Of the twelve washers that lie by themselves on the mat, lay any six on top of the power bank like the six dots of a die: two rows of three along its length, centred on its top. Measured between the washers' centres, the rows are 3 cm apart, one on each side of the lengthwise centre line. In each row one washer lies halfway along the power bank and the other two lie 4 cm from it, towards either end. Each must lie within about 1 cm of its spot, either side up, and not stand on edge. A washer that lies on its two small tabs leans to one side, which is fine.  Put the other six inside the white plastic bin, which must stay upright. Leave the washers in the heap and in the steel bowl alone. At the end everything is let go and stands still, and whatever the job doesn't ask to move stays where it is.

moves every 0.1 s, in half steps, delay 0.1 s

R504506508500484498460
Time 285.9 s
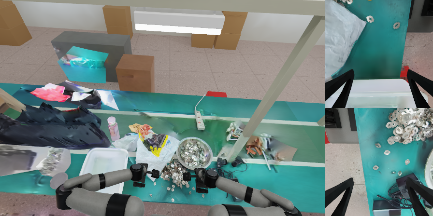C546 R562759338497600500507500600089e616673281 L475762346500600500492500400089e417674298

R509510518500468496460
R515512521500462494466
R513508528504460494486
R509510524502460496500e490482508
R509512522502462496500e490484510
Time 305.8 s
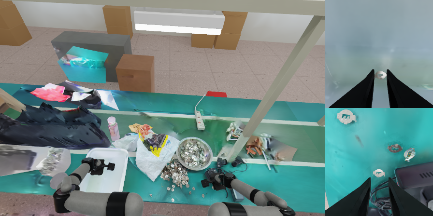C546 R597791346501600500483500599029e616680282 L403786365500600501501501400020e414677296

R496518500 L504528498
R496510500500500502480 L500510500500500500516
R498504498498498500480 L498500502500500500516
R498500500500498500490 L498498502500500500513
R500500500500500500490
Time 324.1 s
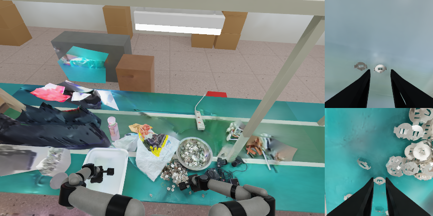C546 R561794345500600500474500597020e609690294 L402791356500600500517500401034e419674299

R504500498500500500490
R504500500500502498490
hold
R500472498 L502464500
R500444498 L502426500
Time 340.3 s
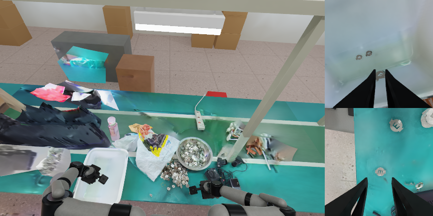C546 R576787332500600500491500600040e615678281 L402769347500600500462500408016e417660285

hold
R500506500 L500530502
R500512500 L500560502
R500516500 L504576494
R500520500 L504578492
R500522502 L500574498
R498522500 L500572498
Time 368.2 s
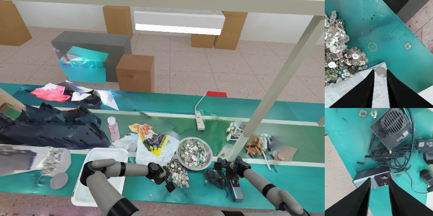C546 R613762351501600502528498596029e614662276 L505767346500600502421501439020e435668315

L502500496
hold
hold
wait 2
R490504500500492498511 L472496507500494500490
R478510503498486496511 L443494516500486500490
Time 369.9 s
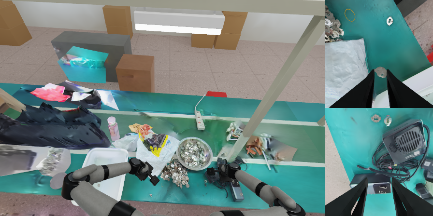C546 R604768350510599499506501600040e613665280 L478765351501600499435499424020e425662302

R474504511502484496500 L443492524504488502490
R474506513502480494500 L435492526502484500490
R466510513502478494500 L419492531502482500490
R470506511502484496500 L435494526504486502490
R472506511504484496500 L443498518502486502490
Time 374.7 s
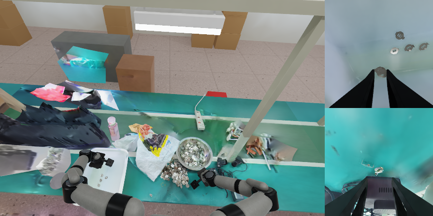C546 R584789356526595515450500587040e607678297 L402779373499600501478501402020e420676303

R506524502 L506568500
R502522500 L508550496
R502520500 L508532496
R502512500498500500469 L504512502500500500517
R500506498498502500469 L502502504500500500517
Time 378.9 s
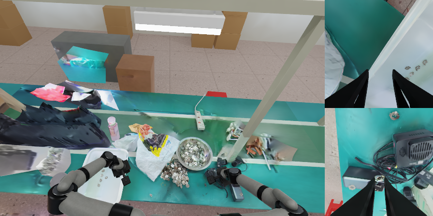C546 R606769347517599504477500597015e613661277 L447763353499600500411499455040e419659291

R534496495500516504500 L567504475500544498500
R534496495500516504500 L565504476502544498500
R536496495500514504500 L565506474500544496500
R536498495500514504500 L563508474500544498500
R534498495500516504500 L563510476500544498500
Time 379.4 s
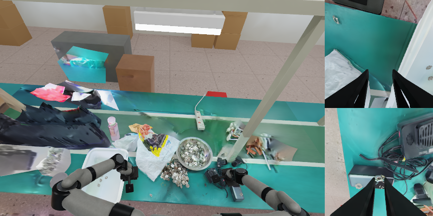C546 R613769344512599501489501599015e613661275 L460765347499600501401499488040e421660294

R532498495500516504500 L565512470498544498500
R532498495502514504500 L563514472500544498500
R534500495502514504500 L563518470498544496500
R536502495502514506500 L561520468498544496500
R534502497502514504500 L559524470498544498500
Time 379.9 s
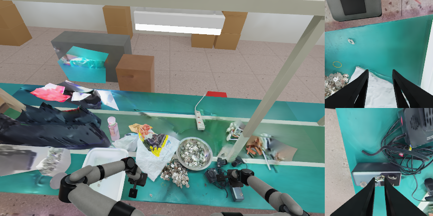C546 R618770343507600499500501600015e614662274 L473769342499600502403499523040e424663301

R534502497502516504500 L559526468498544498500
R530506497502516504500 L557530470498544498500e515538535
R532506497502514504500 L555530468496544498500e517540535
R522504497502508502500 L537520477496526498500
R518504499502508502500 L533516483498524498500
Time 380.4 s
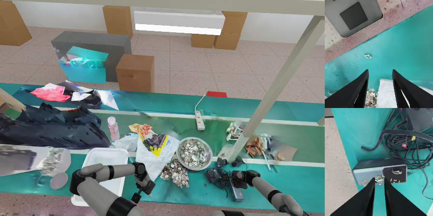C546 R624772341503600499511501599015e615663274 L483777335499600500416499554040e427670309

R516506501502510502500 L530520487500526498500
R518508501502510502500 L533524485500528498500
R512506502502506500500 L524514487498518498500
R510506504 L512514490498508498500
R508506506 L504516496
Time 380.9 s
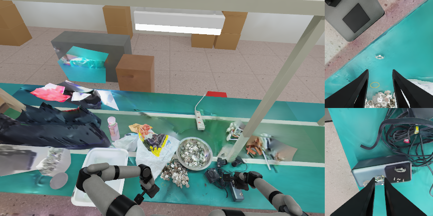C546 R626774340500600499517501599015e615664274 L489781333501600501425500566040e430674313

R508508504 L504518498
R506506506 L508514498
R504506508 L508512500
R506504508 L508510498
R506504508 L508512500
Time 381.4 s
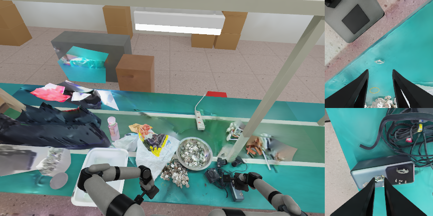C546 R627776340501600498517501598015e615665275 L489784333500600500426500567040e431676314

R506504508 L506512498
R506502508 L506506498
R506498506 L508502498
R508496508 L508500500
R508496508 L508500502
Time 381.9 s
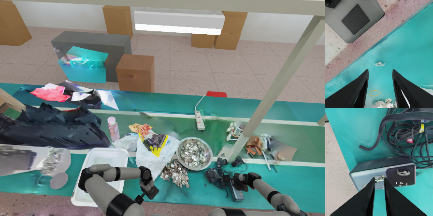C546 R627777340500600498517502598015e615666275 L489786332500600500426500567040e431678314

R506496508 L506498502
R504498504 L506498500
L506498500
L506498500
hold
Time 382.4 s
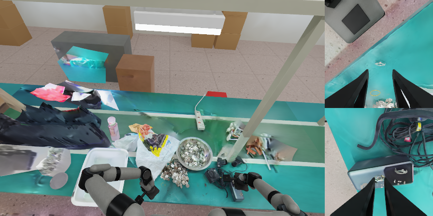C546 R627777341501600499518501598015e615666276 L489786332500600500426500567040e431678314

hold
hold
R504512498 L500524502
R508524498 L502548502
R504526494 L502546500
R498520496 L504528496
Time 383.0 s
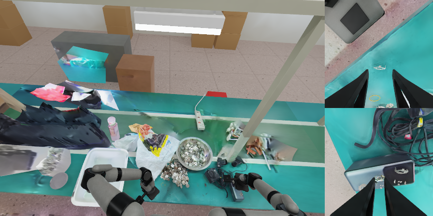C546 R629779340501600500519500598015e615667276 L490791333500600500426500568040e432681315

R498508500500498500515 L502512500500500500470
R500502500500498500515 L498504502500500500470
R500500500500498500511 L498502500500500500482
L498502502500500502490
L498502502500498502490
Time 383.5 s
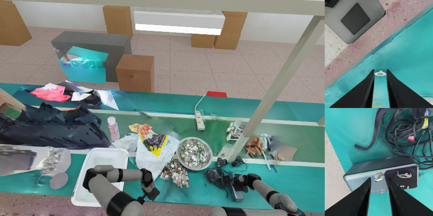C546 R628781340501600500518500598029e616669277 L490793332501600500427501568020e433683316

L498502500500498500490
L496502500
R500474500 L498464500
R500448500 L500428500
R476432501 L476406511
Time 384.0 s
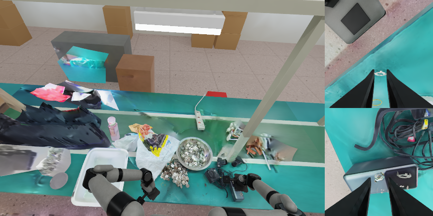C546 R628780341500600500517500599029e615668276 L490790332501600500426501568020e432681315

R462428497 L453406520
R436436494 L431406527
R424436495 L425406527
R454460496 L451442518
R486484495 L480478509
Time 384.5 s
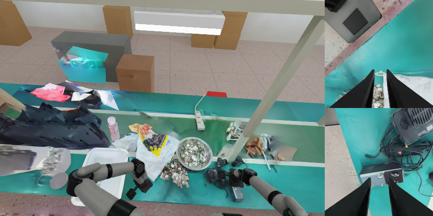C546 R614763342501600501515499599029e614659270 L478769337501600500426501567020e426665306

R506500490 L502498496
R504502488 L504500494
R504504488 L504500494
R504502488 L504500494
R502502492 L502500496
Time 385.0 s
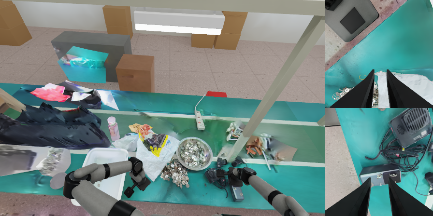C546 R614762342501600501515499599029e614658269 L476767338500600501425500567020e425663304

hold
hold
hold
R484510505500498498512 L474494513500486500490
R470520507500496496512 L447490526500472500490
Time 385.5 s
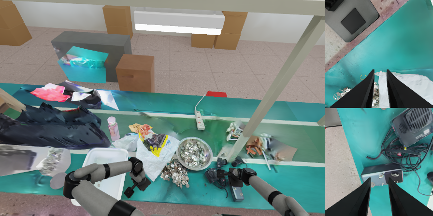C546 R614762341501600500517500599032e614658269 L477767337501600500425500567020e425663303

R472518507500494498506 L451490524500474500490
R459516516502490498500 L441490532502470502490
R463516517502490494500 L439486532502466500490
R465514515502490496500 L447488532502472502490
R463514517502490498500 L443490532504472502490
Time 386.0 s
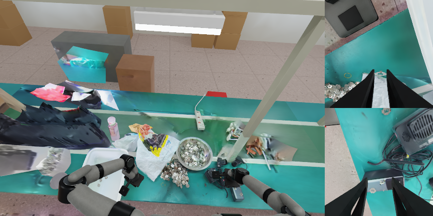C546 R608766342504600498515501599040e614660273 L465765341500600499413501549020e423661299

R463516517502492496500 L439490534502466500490
R466514513502492496500 L449490532502472500490
R460514514502490496500 L443492530504470502490
R463516517502490494500 L439494530502466500490
R465514515502492498500 L447494528502472502490
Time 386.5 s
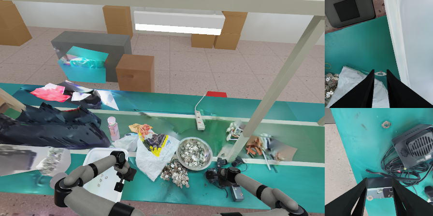C546 R601769344508600498511501599040e613662278 L454764348501600499404501528020e421660296

R459514516502490498500 L439494530502472502490
R463516515504492496500 L437496530502466500490
R467514515504492496500 L445496528502472502490
R460516514502490498500 L443500522500472502490
R463518515502490496500 L437500530500466502490
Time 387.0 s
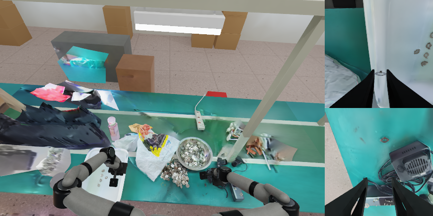C546 R594773346511599498506501600040e611666284 L441763354501600499400501505020e421660296

R466514513502492496500 L443500526502472504490
R466518513502492496500 L447502524502474502490
R465520517504490496500 L441504528500468500490
R467518515504490498500 L443502526500472502490
R472520513502492496500 L451508520500476502490
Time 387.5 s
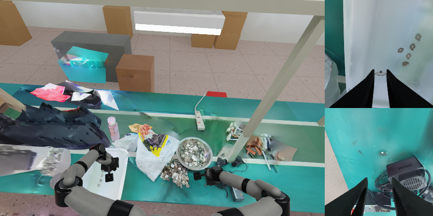C546 R585777348513599499500501600040e609669290 L426763361500600500402500479020e421663298

R479522515504494494500 L459510522500476500490
R474524513502492496500 L453510522500474502490
R478514509502492500500 L468506511500484502490
R494512508 L478508511500488500490
R500516508 L478510513502486500490
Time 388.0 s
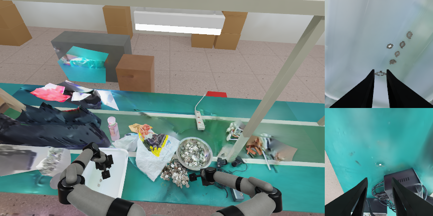C546 R581781350516599499497502600040e607673295 L418765364500600500407500463020e421665300

R502518506 L474510511500486500490
R496514508 L476510509500488502490
R494510510 L480506511500490502490
R494510510 L486506507500490500490
R494508510 L486504509502490502490
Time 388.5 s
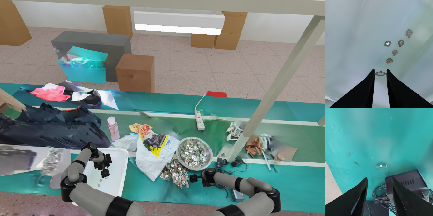C546 R583785349517599499498502600040e607675295 L414767366500600500410500456020e421668302

R494508510 L484504507502492502490
R494508510 L482504509502492502490
R494506510 L484504507500492502490
R492502512 L490502506
R492500512 L494500506
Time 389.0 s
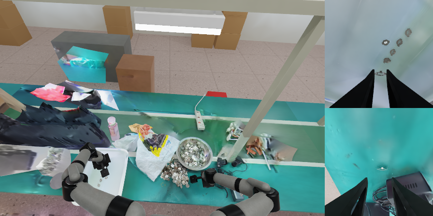C546 R583787349517599498498502600040e607677296 L412769367500600499412500452020e422669303

R492500512 L494498504
R492500512 L492498502
R492498512 L492498502
R494498508 L492498502
R496498506 L494498502
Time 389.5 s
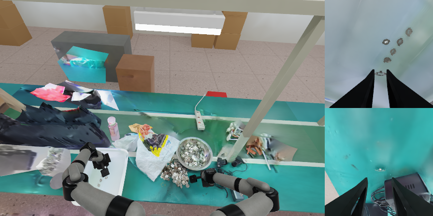C546 R583787350517599500497501600040e607677296 L412769367500600499413500451020e422670304

R498500504
hold
hold
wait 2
R500506500 L500530500
R500514500 L500560500
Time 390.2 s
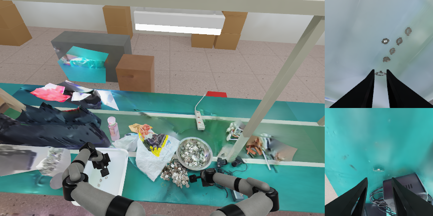C546 R583787350516599500496500600040e607677296 L411769368500600500413500450020e422670304

R498516498 L504574496
R498518498 L508576494
R502522500 L504572500
R504522500 L504568502
R502520498 L506550496
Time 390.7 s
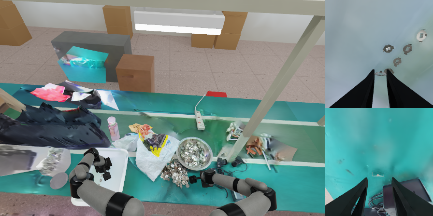C546 R583791350517599500496500600040e607680297 L411785368500600500414500450020e423679309

R500518500 L506530498
R500510502500500500469 L502510504502502498517
R498504500500500500469 L500502504502500500517
R498500500500500500482 L502502500500500500513
R498500500500500500491
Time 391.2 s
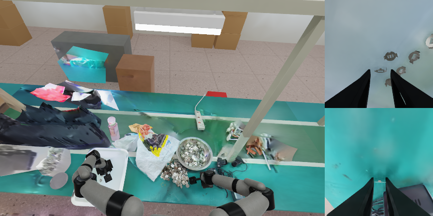C546 R583794350517599500496500600020e606682298 L411791368500600500413500450034e425683310

R500500500500500500491
R500500500500500500491
hold
R496474500 L502462500
R492448498 L502422500
R498432494 L498392508
R522430489 L484386509
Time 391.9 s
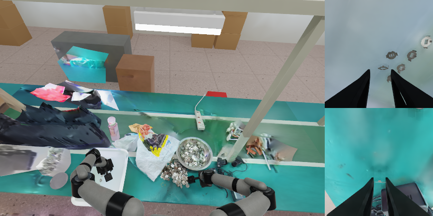C546 R580789351515599502493499600020e607678297 L413783368501600499413500451034e424679308

R555436470496506498490 L488392502
R573436459 L496400496
R586434457 L494400496
R585434459 L494396500
R549458474 L494436500
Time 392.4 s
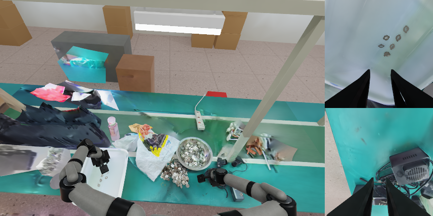C546 R594773345516599501495500600020e611665285 L412758369500600500413500450034e422665302

R520484487 L496476498
R498500492 L500502494
R496504490 L500502494
R496504490 L500500494
R496504492 L500500494
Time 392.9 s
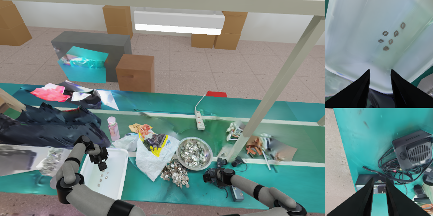C546 R600768344517599502497498600020e612661278 L411752369500600501413500450034e422662300

R496502494 L500500496
hold
hold
hold
hold
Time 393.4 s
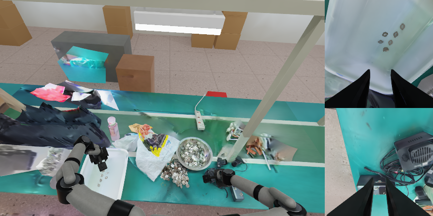C546 R599768343517599501497500600020e612660278 L411752369500600501413500450034e422662300

hold
R528500489500508504490
R555498478500518508490
R577498471502526508490
R587498475504528508490
R575502475504524510490
R575504473502524510490
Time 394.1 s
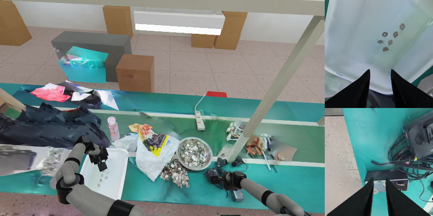C546 R610769337509600498509501600020e613660272 L411752369500600501413500450034e422662300

R567510475502524508490
R557514484504520506490
R542516488504516506490
R536512491504514504490
R532508493504512502490
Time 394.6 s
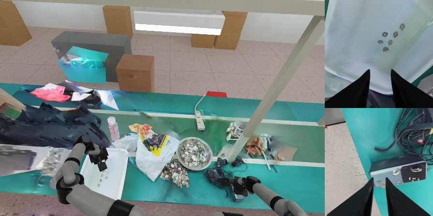C546 R623773332502600498524501597020e614660268 L411752369500600501413500450034e422662300

R528506495504510502490
R520502499504506502490
R512504504
R508506506
R508508506
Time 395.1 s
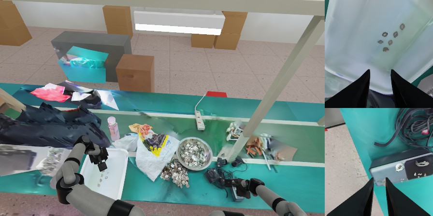C546 R626775330501600499528501596020e615661268 L411752369500600501413500450034e422662300

R506508506
R506508508
R502508508
R504504508
R504500508
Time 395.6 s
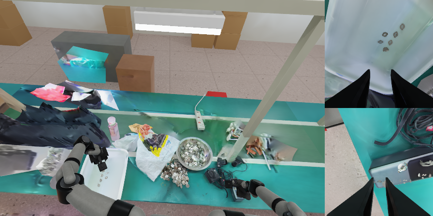C546 R627777329501600499529501596020e615662269 L411752369500600501413500450034e422662300

R504498508
R504498510
R504498508
R504498506
hold
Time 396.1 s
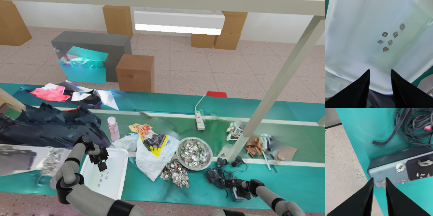C546 R628777330501600500529500596020e615663269 L411752369500600501413500450034e422662300

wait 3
R500510502
R498522506
R496522502
R496518500
R500508500500500500514
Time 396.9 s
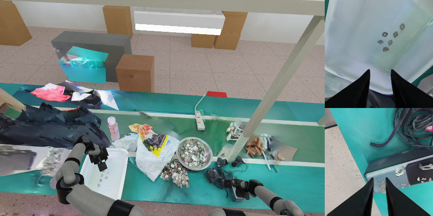C546 R628780331501600500530500596020e616665271 L411752369500600501413500450034e422662300

R500502500500502500511
R498500500500500500508
hold
hold
hold
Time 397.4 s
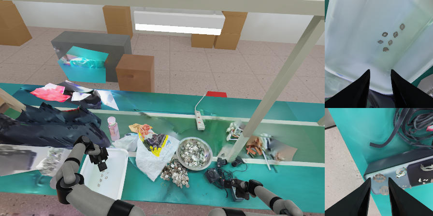C546 R628781331501600500530500595029e615664271 L411752369500600501413500450034e422662300

R502468500
R500436500
R500414500
R512412498
R510418492
R508420492
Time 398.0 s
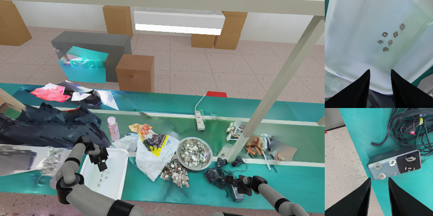C546 R626766332499600501529499596029e614658265 L411752369500600501413500450034e422662300

R508450492
R508482494
R504500492
R504502492
R504502492
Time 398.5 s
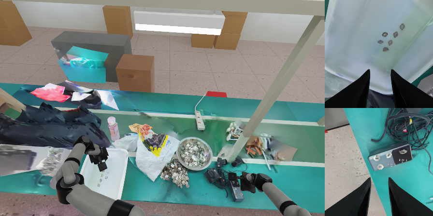C546 R627757333500600502529498596029e613654260 L411752369500600501413500450034e422662300

R504502492
R502502492
R502502494
R500502496
hold
hold
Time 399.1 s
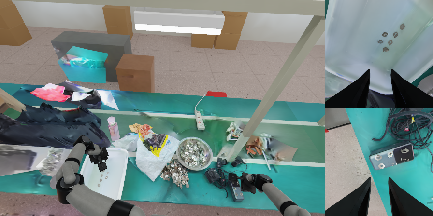C546 R627757332500600501529499596029e613654259 L411752369500600501413500450035e422662300

hold
hold
hold
hold
hold
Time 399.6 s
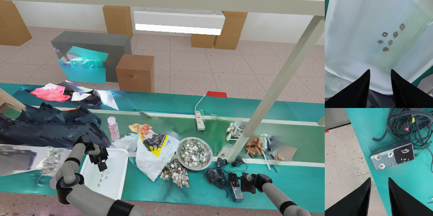C546 R627757332500600501529499596029e613654259 L411752369500600501413500450035e422662300

hold
hold
hold
hold
hold
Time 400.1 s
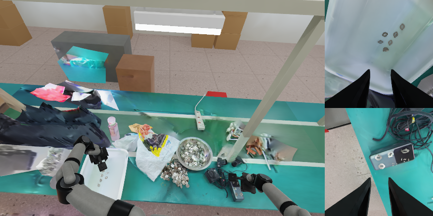C546 R627757332500600501529499596029e613654259 L411752369500600501413500450035e422662300

done
